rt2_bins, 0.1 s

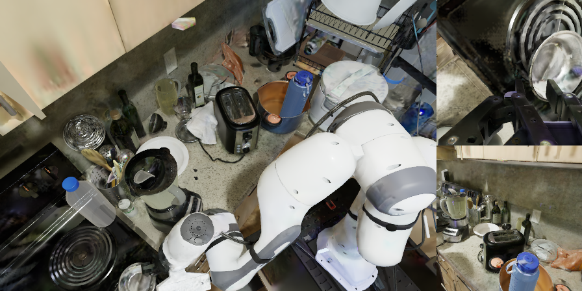R 211 582 143, 10 39 -91, 19 89 40, 31. Camera 7 495 1032, 48 -27 -84, -50 -87 0

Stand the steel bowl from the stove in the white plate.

0 128 130 123 128 128 128 165
